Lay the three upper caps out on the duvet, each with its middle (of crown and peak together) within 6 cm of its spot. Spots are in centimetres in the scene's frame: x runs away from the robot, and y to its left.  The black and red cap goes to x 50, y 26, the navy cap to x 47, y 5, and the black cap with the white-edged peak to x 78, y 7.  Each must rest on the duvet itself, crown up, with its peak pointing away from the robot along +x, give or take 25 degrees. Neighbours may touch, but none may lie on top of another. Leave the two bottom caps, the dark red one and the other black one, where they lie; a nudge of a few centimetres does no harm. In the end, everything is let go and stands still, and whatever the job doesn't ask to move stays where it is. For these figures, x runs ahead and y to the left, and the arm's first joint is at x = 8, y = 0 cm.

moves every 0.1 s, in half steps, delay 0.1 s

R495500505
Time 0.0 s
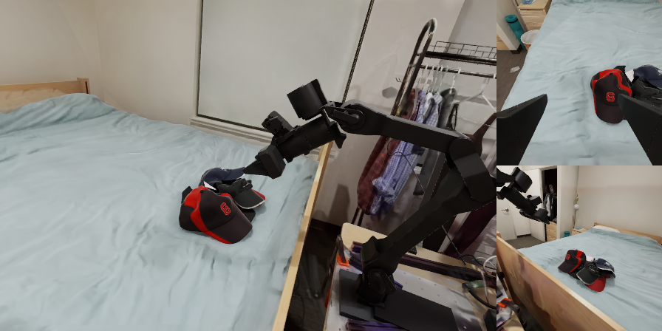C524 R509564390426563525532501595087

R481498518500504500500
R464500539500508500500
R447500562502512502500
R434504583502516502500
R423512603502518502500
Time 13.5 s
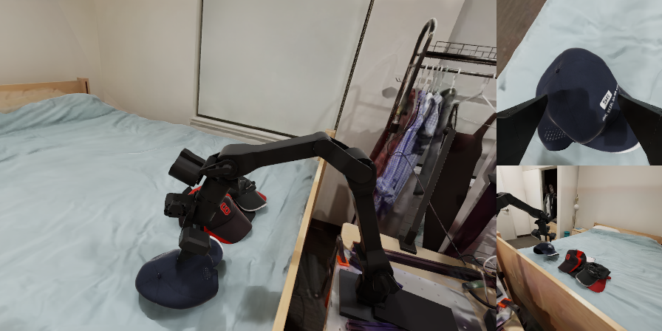C524 R473612366463592488481505598086

R499504496513488480500
R497502493512488482500
R497502495512486482500
R497504495513484478500
R499502496510486482500
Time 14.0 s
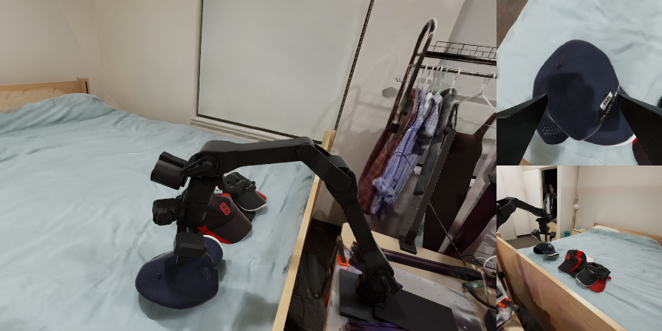C524 R472613364479598494471499596086

R503502497508486483500
R505502495508486483500
R507502495510486482500
R507502495507492489500
hold
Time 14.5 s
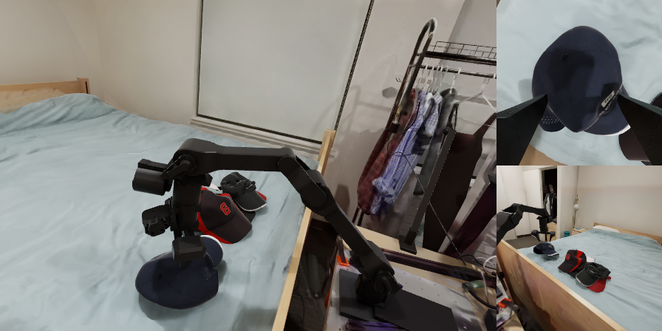C524 R473614363494600500460497592086

hold
hold
hold
R494506492
R489514485498500502500
R486520480
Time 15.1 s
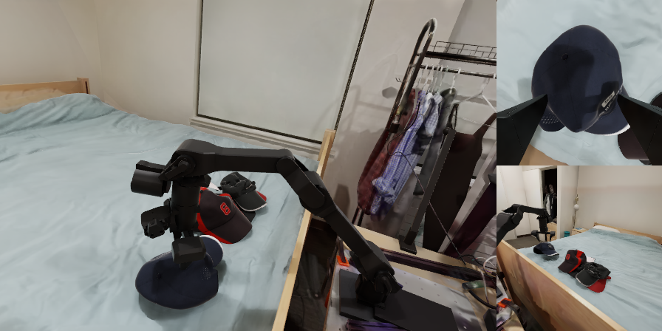C524 R472615362492600500460497592086

R486522478496500501500
R488520481
R492524488
R497528495499502496500
R500532498499502494500
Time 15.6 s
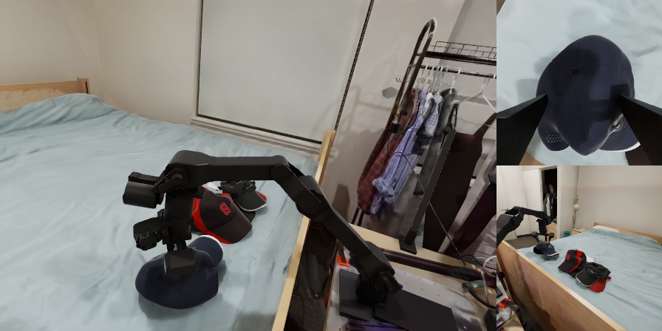C524 R469620358492600497461499592086

R500532500499500494500
R502536498499500494500
R502522500
R502514498
R502512500
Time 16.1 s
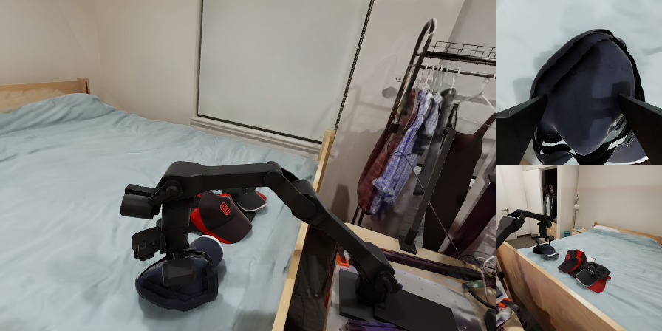C524 R469626358495600497461501592086

R502508498500500498460
R502506500500500498460
R500502500500500498460
R502506498500500498460
R502504498500500500469
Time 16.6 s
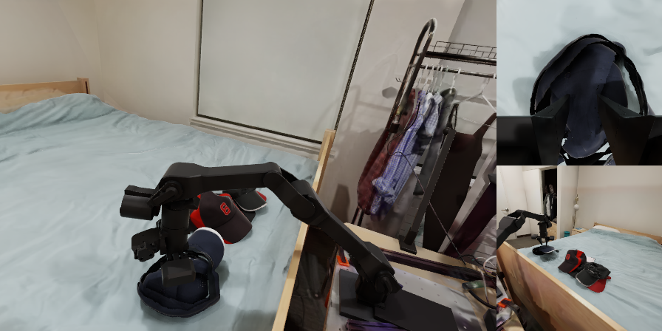C524 R469626358496600497461501592026

R502504500500500500475
R500502500500500500477
R500500500500500500477
R500502500500500500477
R502490500
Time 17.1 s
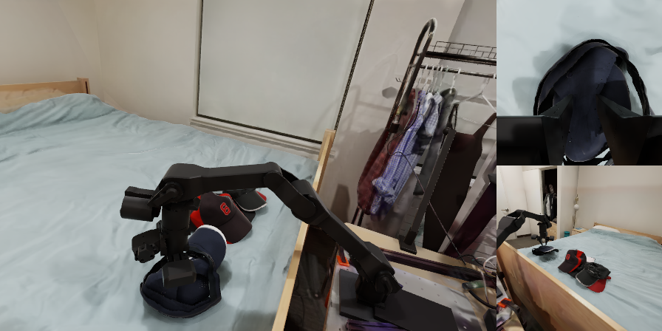C524 R469627358496600497461501592024

R504476501
R504470501499500504490
R502468500
R500476500
R502474498501500504490
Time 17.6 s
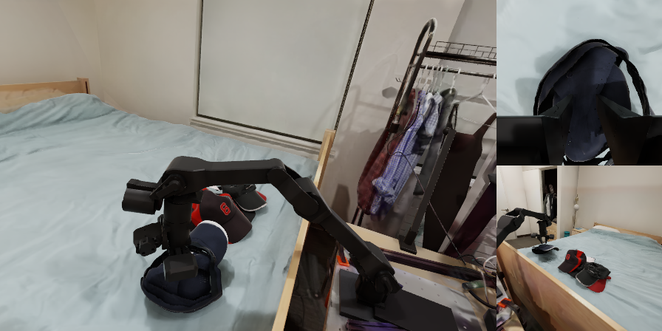C524 R470621358495600497461501592024

R506472499
R504466499501500506490
R504466499
R502476498
R500488500
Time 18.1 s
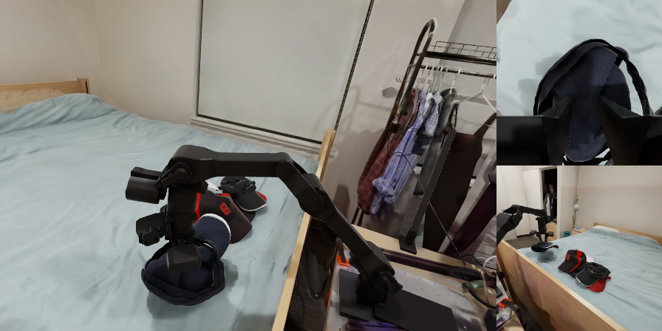C524 R471615358492600497461499592024

R500494500
hold
R498496500
hold
hold
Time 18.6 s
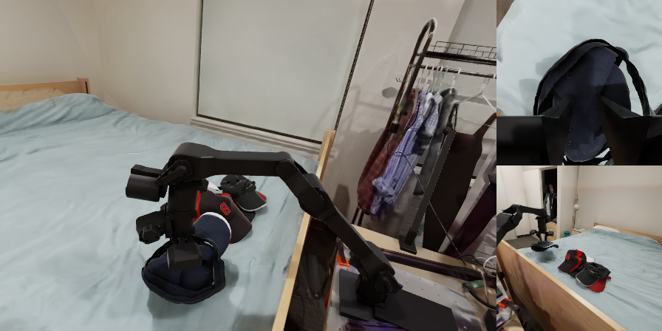C524 R471615358492600497461499592024

R498496500
hold
hold
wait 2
R502500500500498500490
R504500501500494500490
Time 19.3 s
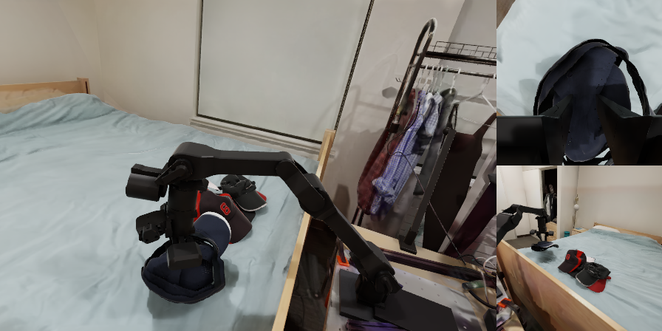C524 R471614358492600497461499592024

R507500506500488498490
R510502509503482497490
R513502513503476497490
R518502512503470495490
R519500515503466495490
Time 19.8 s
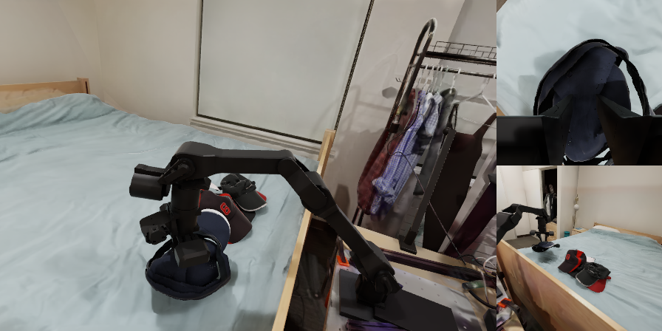C524 R474615360494600497446499584024

R521502517503464495490
R523502518503460495490
R527502518504456493490
R530502519502452492490
R530502519500450492490
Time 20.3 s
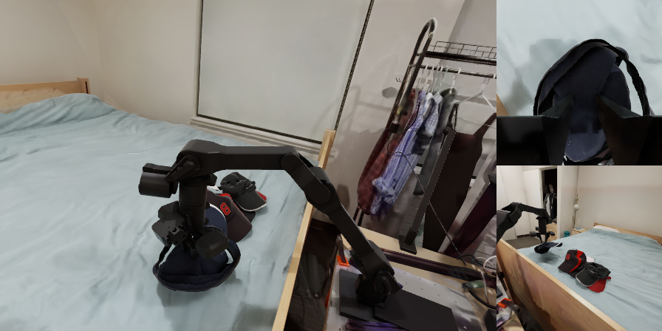C524 R480615364500600499420501560024

R532502520500450490490
R532500520500448492490
R532500520500448492490
R532500520498450491490
R533500518496450491490
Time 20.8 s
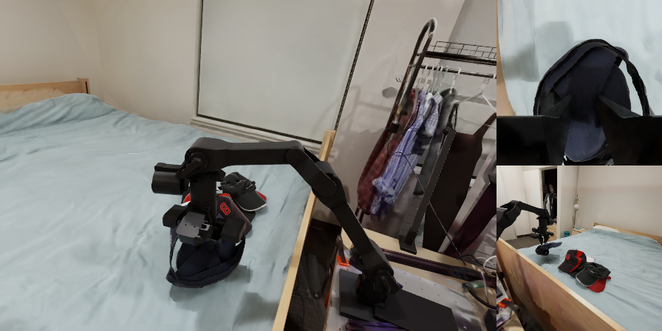C524 R487615369508600499402508520024

R533500516496450491490
R534502514496452491490
R532502513494454492490
R530500513494456492490
R528500513494460492490
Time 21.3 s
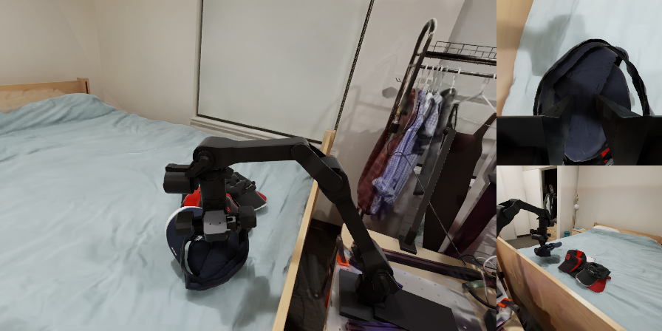C524 R495615372515599498403514479024

R524500510493466494490
R521500507495470495490
R519500506495474495490
R515500506495478495490
R511500505497484497490
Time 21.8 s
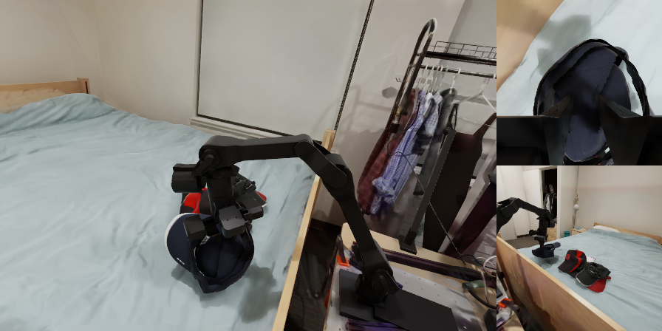C524 R500614374520598498412517455024

R507500504498490500490
hold
hold
hold
hold
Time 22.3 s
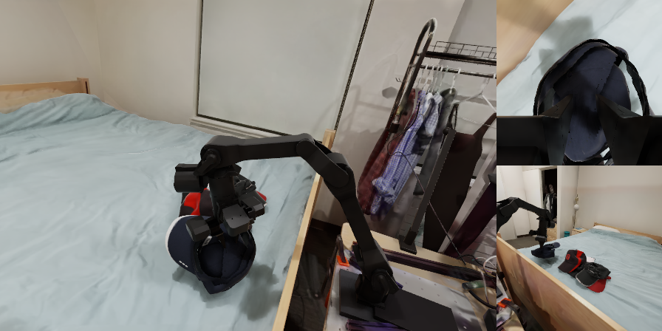C524 R501614374520598498414517451024

hold
R500512500499500496490
R500524498500500492490
R500532498500500492490
R502532500498500491490
R500530502498502491490
R500530500498500489490
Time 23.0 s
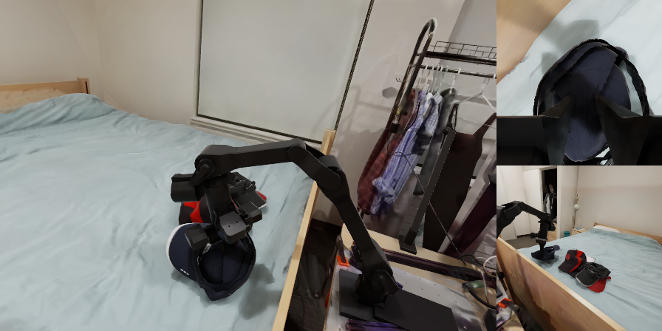C524 R501621374527596497416522451024

R500522498499500494490
R500514500499500496490
R500512500
R500508498500500498540
R502506498500500498540
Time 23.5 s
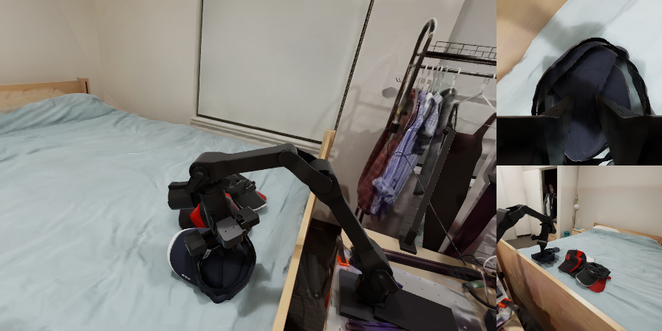C524 R501624374530595497416524451026

R502504500500500498540
R500502500500500498532
R500502500500500498512
R500502500498500500507
hold
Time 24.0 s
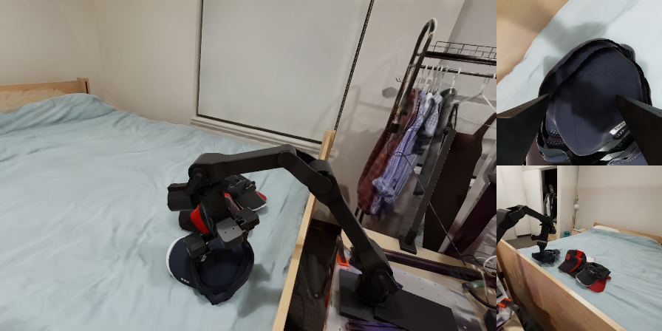C524 R501624374531595497417525450081

hold
hold
hold
R500490500502500502500
R500476500503500507500
R500470500502500509500
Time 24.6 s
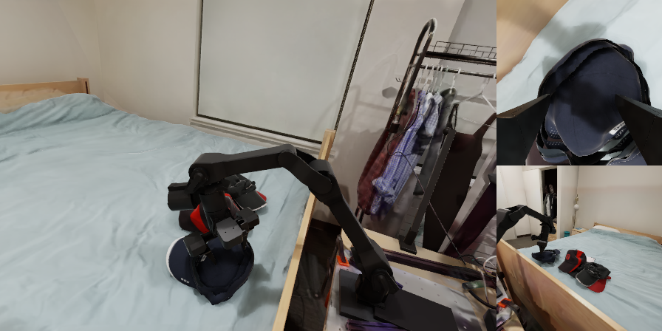C524 R501623374529596497416524451080

R500470500500500510500
R500470500500500510500
R500478500501500506500
R500478500501500506466
R500474502502500509466
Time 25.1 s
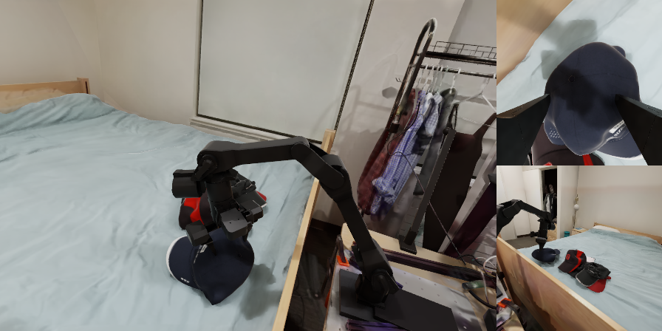C524 R501617374523597498415519451073

R500468502502502511481
R498468500502500511500
R498468500502500509500
R500476500501500506500
R500488500505536503500
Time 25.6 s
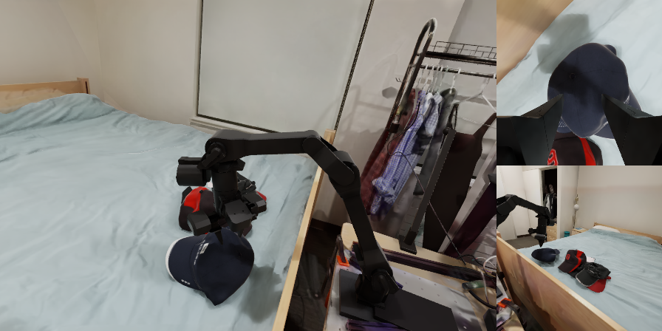C524 R501610374516599499414513451046

R500498500510572500500
R500498500512592501500
R500498500512590501500
R500498500513590499500
R500496502513590499500
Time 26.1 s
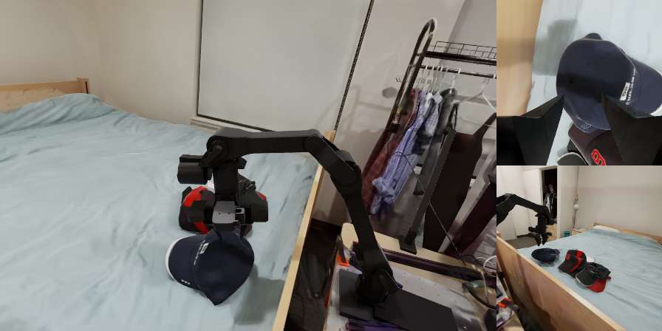C524 R501609375515599499402516512046

R500498500512590501500
R500498500512590501500
R500498500508554500500
R500496500504518501500
hold
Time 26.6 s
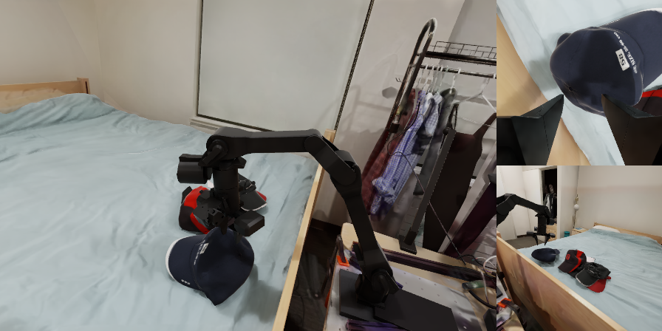C524 R501609375515599499428512569046

hold
hold
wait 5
R490496516501508504500
R465486564506532520500
R440470626510564537500
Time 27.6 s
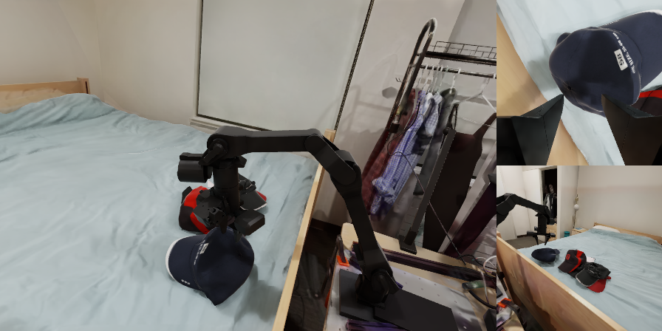C524 R499608379511599499433508574046

R433452684515588551500
R449432724518600557500
R476416741517602561500
R506412731518592557500
R526422691514576546500
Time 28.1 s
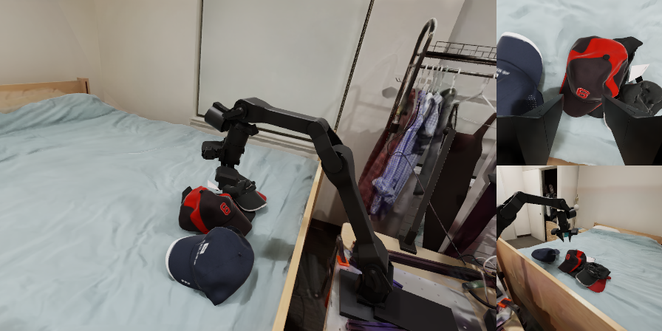C524 R490594428474595519504481598046

R524448618510546529500
R510478545503518513500
R501496506
hold
hold
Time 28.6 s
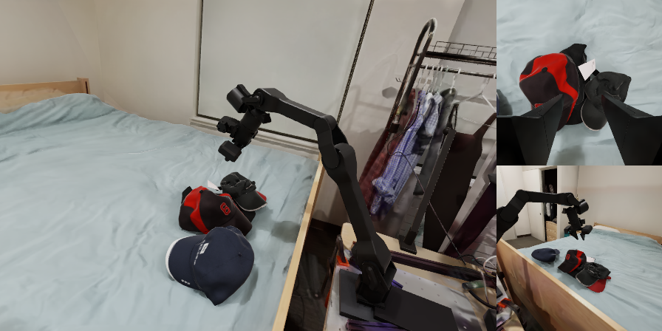C524 R494585448465588533535479591046

hold
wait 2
R493518513498506502500
R479570548490522508500
R468628585480538514500
R471670600476548517500
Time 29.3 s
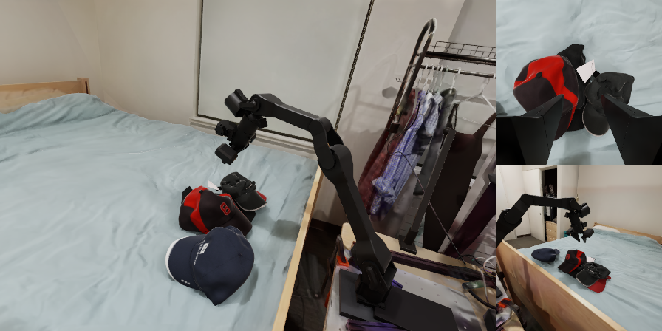C524 R490597457465588533548487587046

R482664588478546515500
R493616558485532511500
R499548524493514505500
R499508506
hold
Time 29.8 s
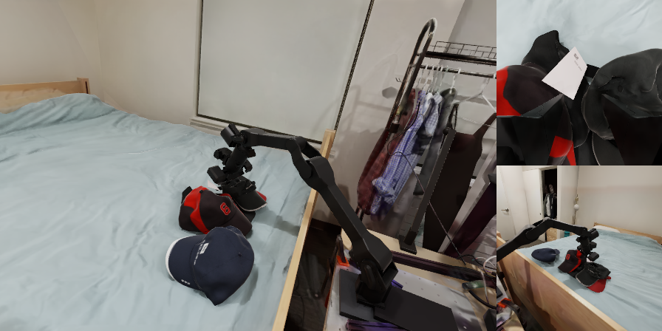C524 R489622469467589531568500574046

hold
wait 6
R509508504498506500500
R516516510497512497500
R514514509497512497500
R509516506498506498500
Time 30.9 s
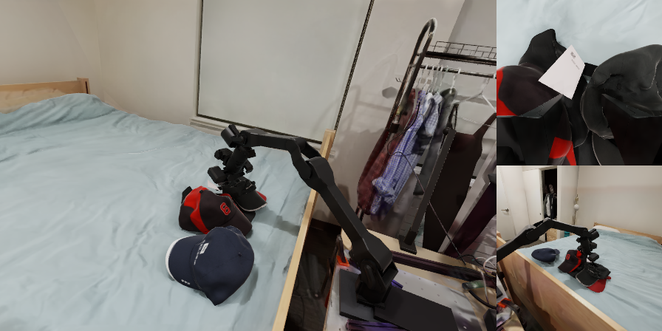C524 R491624470470590531572500570046

R505524503498504498500
R506530501497504497500
R504530501
R504518501
R502514500
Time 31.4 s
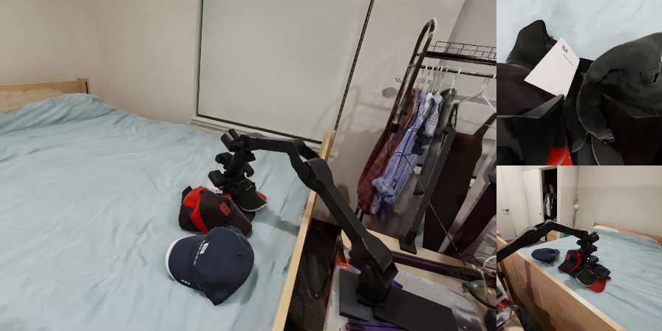C524 R491629470471591531573501568046

R500512500
R502510498498500498460
R502506500498502498460
R500504498498500500468
R500500500500500500489
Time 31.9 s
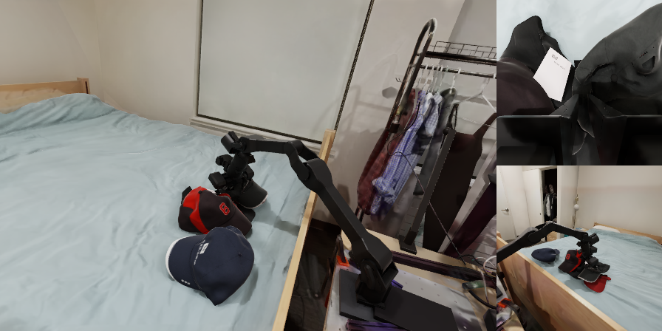C524 R492630471472591530573500568000

hold
hold
hold
R502488498
R503478497
R503472495
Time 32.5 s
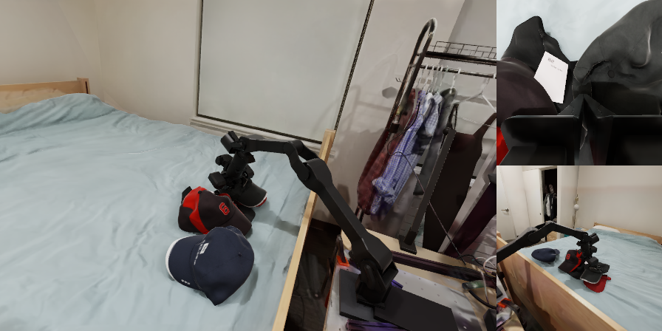C524 R492629470472591530573500568000

R503468497502500502500
R501466496
R503470497
R503468497502500500500
R503472497
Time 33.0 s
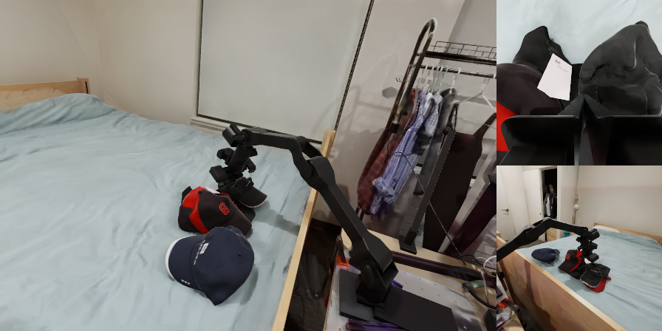C524 R493621469471591531573500568000

R500484498
R500494500
hold
hold
R499506504504490499540
R501512506507480495540
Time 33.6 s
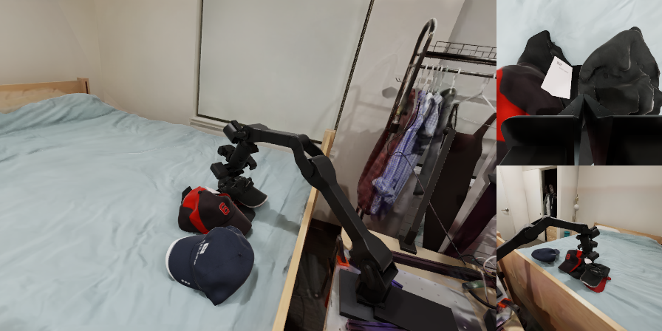C524 R493620469471590531573500569008

R500516508510476494539
R502514509510476494518
R503516507510476494500
R501514506510476494500
R501516506505484495500
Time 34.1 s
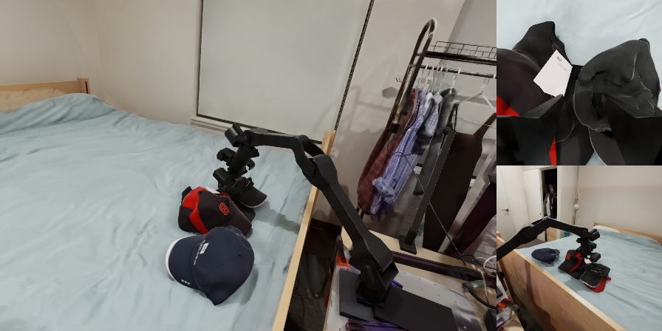C524 R493623471468589532556490582048

R499518504502494498500
R502518502
R500518500
R502514500
R500512500
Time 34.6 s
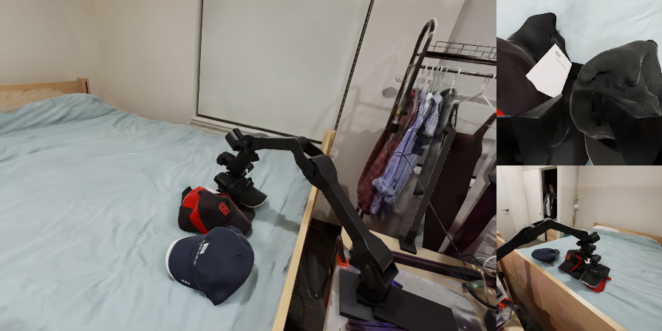C524 R493627472468589532553489584048

R500512500
R502510500
R502512500
R502510502500498498500
R500508502
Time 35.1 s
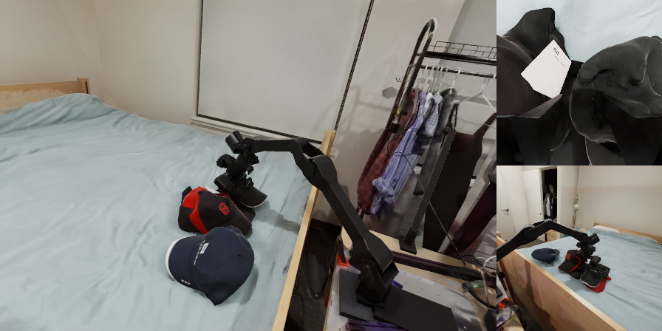C524 R493630472468589532553489584048

R500510500
R502510500
R502512500
R502512500
R500512498
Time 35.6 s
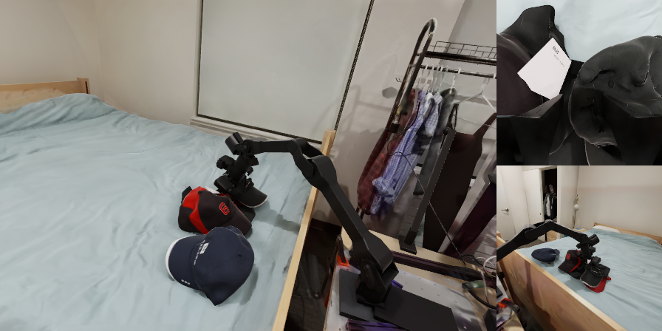C524 R493631473468589533552488584048

R500512498
R502510500
R502510500
R502510498
R502508498
R502510498
R502510498
R503508497
R502506498
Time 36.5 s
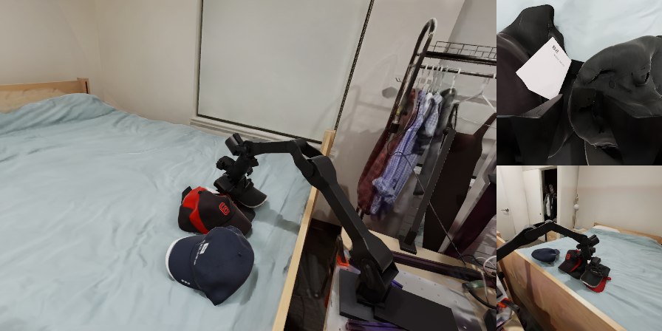C524 R493632473467588533552488584048

R502506498
hold
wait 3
R500504500
R500506500
R500504498498498500460
